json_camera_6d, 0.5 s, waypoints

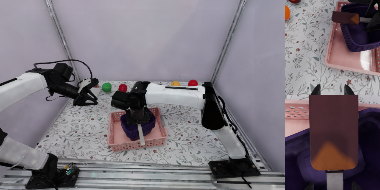R -23 132 661, -1 50 87, 98 -16 10, 45. L -237 29 648, 72 39 58, 29 59 -76, 29. Camera 638, -2 -78 -63
{"right": {"position": [-0.023, 0.132, 0.661], "rotation": [-0.185, -0.851, 0.492, 0.983, -0.158, 0.098], "gripper": 0.045}, "left": {"position": [-0.237, 0.029, 0.648], "rotation": [0.633, -0.712, -0.305, 0.294, 0.586, -0.755], "gripper": 0.029}}

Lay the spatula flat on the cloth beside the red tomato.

{"right": {"position": [-0.024, 0.122, 0.652], "rotation": [-0.176, -0.855, 0.488, 0.984, -0.137, 0.114], "gripper": 0.045}, "left": {"position": [-0.237, 0.029, 0.648], "rotation": [0.632, -0.712, -0.305, 0.294, 0.585, -0.756], "gripper": 0.028}}
